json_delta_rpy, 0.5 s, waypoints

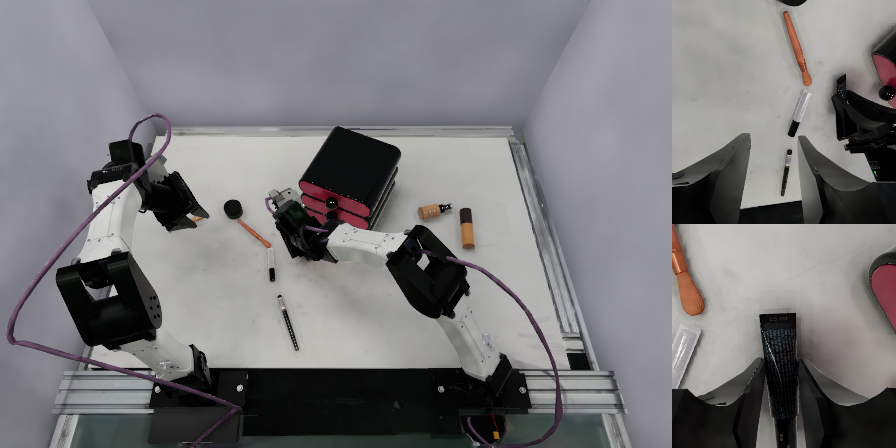R 361 113 26, 58 36 -73, 53 -85 0, 22. L 352 332 164, 42 -27 -87, 41 -79 45, 38. Camera -147 7 965, 51 0 -86, 0 -100 0

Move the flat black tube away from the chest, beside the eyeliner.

{"right": {"position": {"x": -104.8, "y": 86.5, "z": 20.2}, "rotation": {"roll": -2.9, "pitch": -1.6, "yaw": 3.5}, "grip": 0.00}, "left": {"position": {"x": -0.1, "y": -0.1, "z": -0.2}, "rotation": {"roll": 0.1, "pitch": 0.0, "yaw": 0.0}}}
